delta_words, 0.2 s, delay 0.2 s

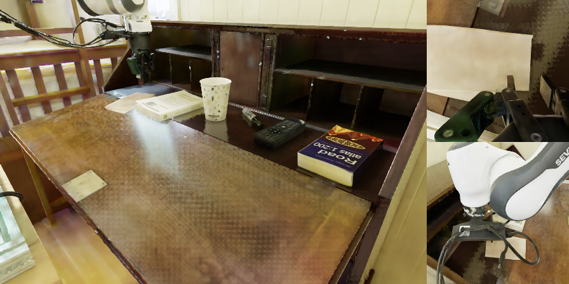R -256 233 960, 0 100 -1, 36 1 93, 36. Camera 289, 0 45 89, 100 1 0

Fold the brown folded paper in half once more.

R left 1 down 45 away 8 tipaway 1 open 1
